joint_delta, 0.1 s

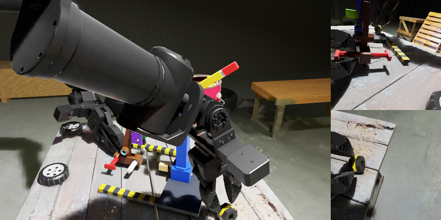R joints 84 -151 -58 -71 158 -21 -41, 625 -211 55, 29 4 -96, -92 -27 -29, 29. L joints 92 127 38 -112 -7 8 27, 403 69 36, 48 -76 -44, -42 24 -88, 12. Camera 424 -588 467, 16 90 -41, 99 -17 0

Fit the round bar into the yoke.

R500500500500500500500501 L505504501508501497504488
